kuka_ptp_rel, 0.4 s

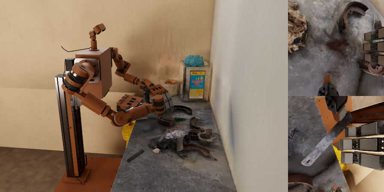R joints 145 -93 -128 -52 -57 -119 79, 227 -58 76, 18 10 -98, 16 -98 -7, 21, tips -136 -55 128, -133 -94 126, -95 -107 119, -73 -132 106. L joints -89 -38 -65 102 -143 -34 -69, 407 274 44, -9 19 -98, 97 -20 -13, 114, tips -131 42 141, -206 169 111, -182 201 109, -153 225 98. Camera 511 -1715 871, -9 93 -34, 99 10 0

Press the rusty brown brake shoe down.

R: PTP_REL {A1 -0.10, A2 0.98, A3 1.22, A4 -0.65, A5 -0.80, A6 3.42, A7 0.59}
R: GRIP(19.8)
L: PTP_REL {A1 0.45, A2 -0.17, A3 -0.24, A4 -0.31, A5 -0.23, A6 -0.49, A7 0.70}
L: GRIP(113.2)
L: SET_index({index_x -0.4, index_y -0.2, index_z -2.7})
